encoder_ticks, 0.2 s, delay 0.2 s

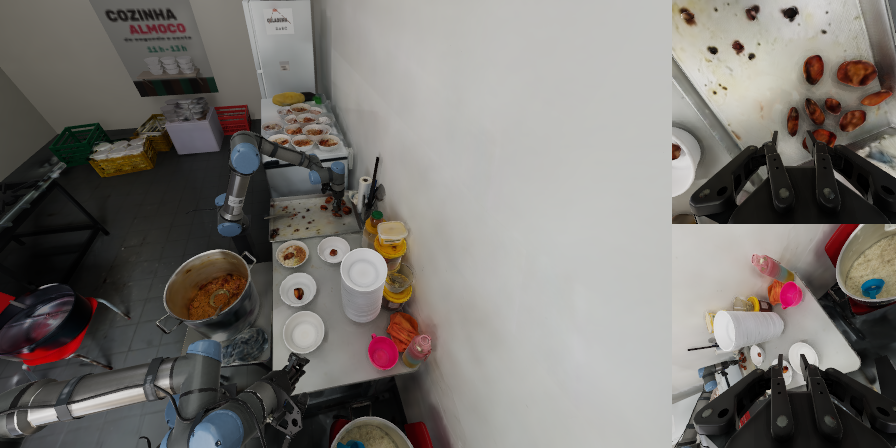R joints -88 -57 -125 -56 117 48, 369 -469 364, 46 47 -75, -45 -61 -66, 28. L joints -81 -115 -96 -59 90 215, 630 434 79, 0 0 -100, 46 89 0, 46. Camera 430 -664 1149, 11 67 -73, 99 -17 0
1051,1403,628,1414,3377,2598,28,1122,738,956,1375,3072,4497,46

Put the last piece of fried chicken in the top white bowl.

1051,1403,628,1414,3377,2598,28,1129,737,957,1376,3072,4516,46
